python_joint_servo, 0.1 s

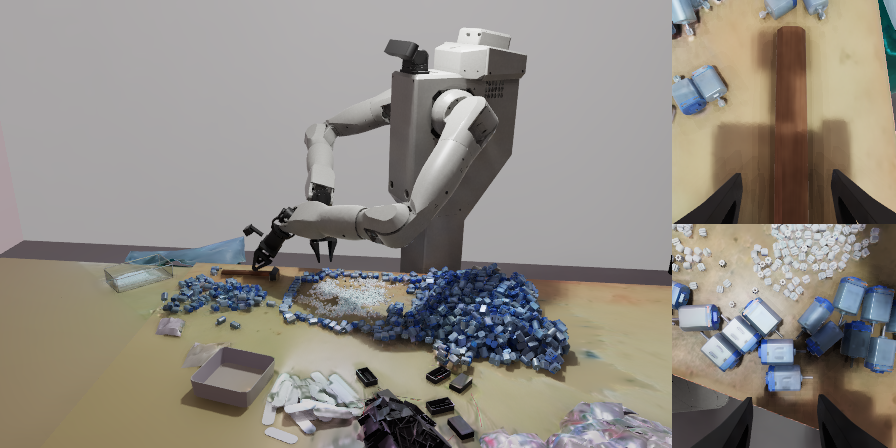R joints -56 -49 94 114 -36 -50 19, 395 -38 47, 4 36 -93, 100 -10 1, 40. L joints 50 25 -80 -86 87 36 -40, 627 -75 47, 51 -27 -82, -48 -88 0, 55. Camera 1007 1761 871, -32 -88 -34, -94 34 0
right.servo_j([-0.974, -0.852, 1.648, 1.993, -0.630, -0.870, 0.337])
right.gripper.move(0.040)
left.servo_j([0.874, 0.431, -1.393, -1.493, 1.510, 0.620, -0.705])
left.gripper.move(0.055)

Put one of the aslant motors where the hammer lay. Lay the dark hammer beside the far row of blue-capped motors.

right.servo_j([-0.963, -0.840, 1.659, 1.963, -0.620, -0.844, 0.341])
right.gripper.move(0.041)
left.servo_j([0.872, 0.414, -1.411, -1.458, 1.485, 0.608, -0.672])
left.gripper.move(0.056)
